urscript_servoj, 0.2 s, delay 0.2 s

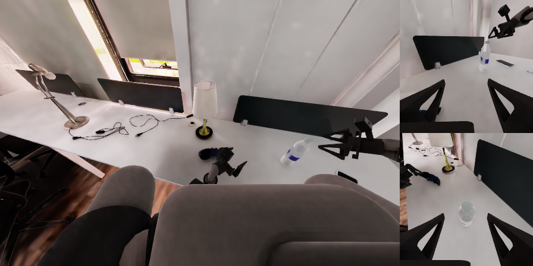R joints 40 55 70 -108 36 20 -86, 376 -486 240, 63 58 -53, 68 -73 1, 88. L joints 31 30 -36 -130 -9 -3 -21, 361 -123 152, 53 -85 0, -85 -53 0, 89. Torso joints 640. Base. Camera 60 61 624, 70 0 -72, 0 -100 -1
servoj([0.6939, 0.9671, 1.2223, -1.8767, 0.6248, 0.3431, -1.4932]) # right
rq_move(5) # right
servoj([0.5491, 0.5151, -0.6294, -2.2642, -0.1533, -0.0437, -0.3688]) # left
rq_move(4) # left
set_torso([0.640])
set_base([0.000, 0.000, 0.0000])

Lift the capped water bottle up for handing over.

servoj([0.6773, 0.9748, 1.0984, -1.7116, 0.5961, 0.1730, -1.5007]) # right
rq_move(0) # right
servoj([0.5439, 0.5227, -0.6458, -2.2642, -0.1509, -0.0437, -0.3464]) # left
rq_move(0) # left
set_base([0.000, 0.000, 0.0001])
